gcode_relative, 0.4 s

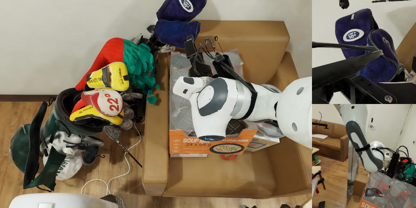R 757 -145 335, 86 -50 -7, -30 -40 -87, 89. Camera 389 243 906, 38 -24 -89, -54 -84 0

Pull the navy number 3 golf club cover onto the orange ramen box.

G91 G1 X22.0 Y-12.1 Z-2.2 A0.1 B0.1 C-0.1 S88.4
